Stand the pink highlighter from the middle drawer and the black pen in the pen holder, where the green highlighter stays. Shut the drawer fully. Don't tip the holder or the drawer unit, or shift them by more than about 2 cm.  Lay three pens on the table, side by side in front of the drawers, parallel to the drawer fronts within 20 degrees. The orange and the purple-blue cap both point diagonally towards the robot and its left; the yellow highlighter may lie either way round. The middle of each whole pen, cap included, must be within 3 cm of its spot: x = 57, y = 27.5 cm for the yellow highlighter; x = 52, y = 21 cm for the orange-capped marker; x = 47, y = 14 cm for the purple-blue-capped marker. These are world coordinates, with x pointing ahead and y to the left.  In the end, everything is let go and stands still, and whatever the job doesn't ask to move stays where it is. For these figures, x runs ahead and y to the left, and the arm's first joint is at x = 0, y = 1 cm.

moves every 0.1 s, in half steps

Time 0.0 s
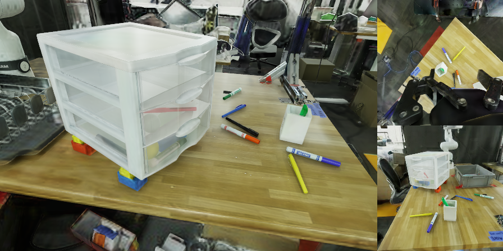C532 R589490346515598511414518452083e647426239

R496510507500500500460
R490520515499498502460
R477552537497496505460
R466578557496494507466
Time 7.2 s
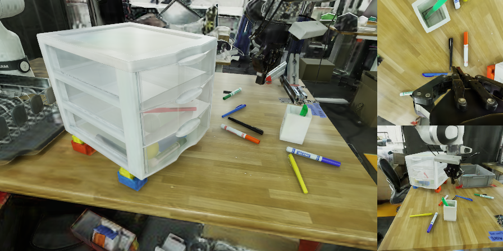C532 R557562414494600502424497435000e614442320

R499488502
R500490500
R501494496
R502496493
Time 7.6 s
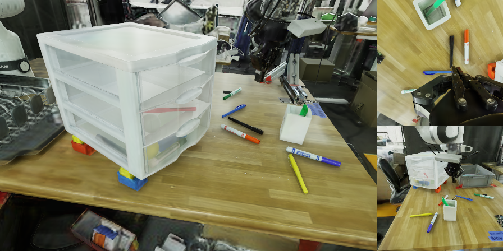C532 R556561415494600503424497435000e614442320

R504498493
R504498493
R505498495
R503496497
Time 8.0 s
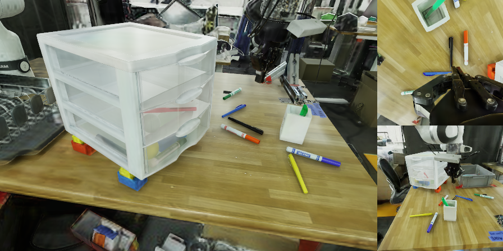C532 R556561414494600502424497436000e614442320

R503496497
R504496499
R502496499
hold
hold
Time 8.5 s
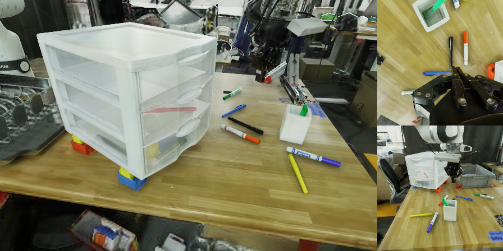C532 R556561414495600502424497436000e614442319

hold
hold
hold
R498512501500500500538
R493524504499498498538
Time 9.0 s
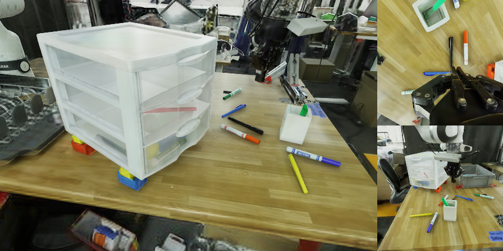C532 R556561414495600502424497436007e614442320

R478558512499498496535
R462590521497496495527
R443628534497496495519
R429654546497494495511
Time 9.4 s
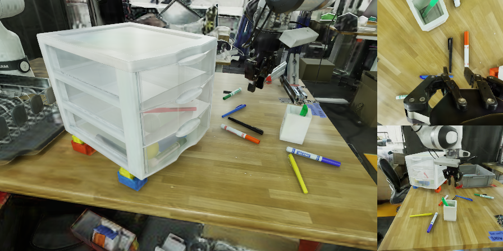C532 R553570414498600500425499434037e610447324

R425660553498496494500
R426656557499496496500
R440622555
R454590552
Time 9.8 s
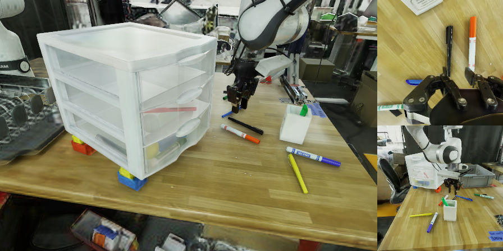C532 R545590418501600499427500432038e603463332

R472552543
R484528533
R490514523
R492512517
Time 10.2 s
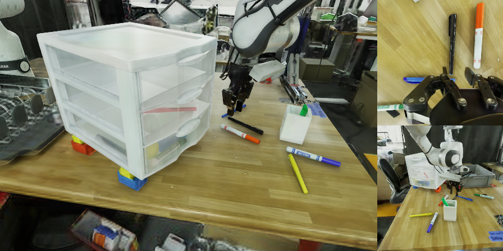C532 R543593421500600499427500432038e601468334

R492514510
R494516508
R495516505
R499510502
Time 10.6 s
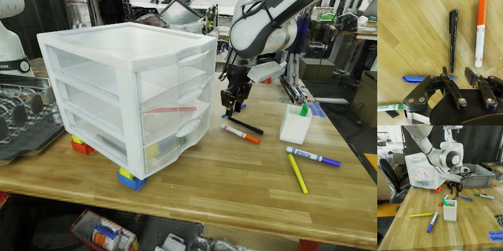C532 R542594422500600499426500432038e601470335

R499504502
hold
R500494500
R501494498
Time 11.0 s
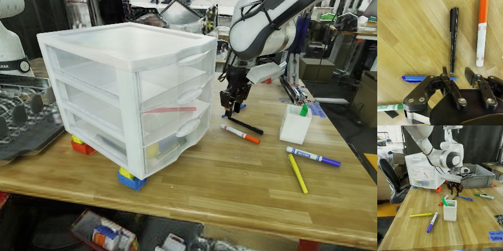C532 R541595423500600500426500432038e600471335

R503496497
R503498497
R503498495
R503498495
R503498495
R503498495
R505504495
R507512494
R511528493
R511540493
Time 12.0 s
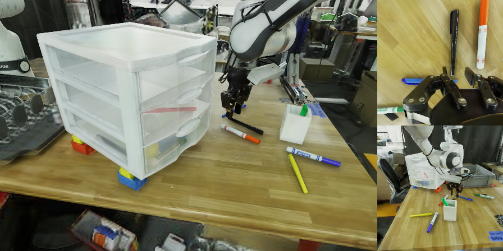C532 R543596422501600499426500432038e600472335

R507542496
R502540499
R497530505503498503495
R496520507503498503495
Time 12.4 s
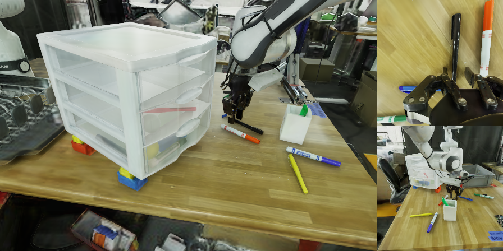C532 R544601420502600498426500432035e600473336

R494514508503498503491
R492510510505498503495
R492510510505500503491
R492510510503500503495
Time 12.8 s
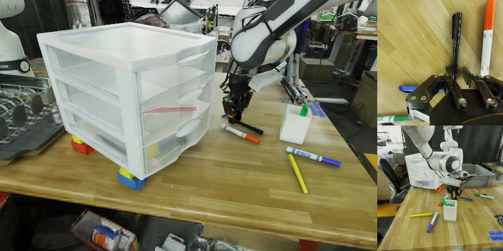C532 R544601421502600498427500432025e600473336

R494508508503500503474
R495506505502500501478
R497504503501500502480
R498504501500500500489
